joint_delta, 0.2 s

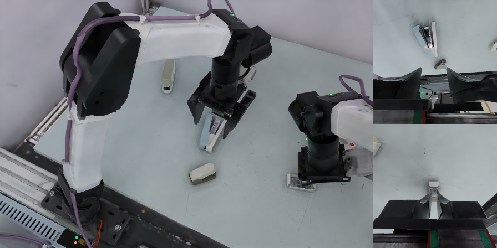R joints 38 114 78 -62 18 113, 285 -116 31, 9 -33 -94, -96 -27 1, 11. L joints -30 111 89 -67 -1 -23, 287 128 98, 2 -1 -100, -12 -99 1, 69. Camera -120 -2 704, 52 25 -82, 44 -90 0

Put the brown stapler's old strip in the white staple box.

R501502502500501500497 L520539513508496447501
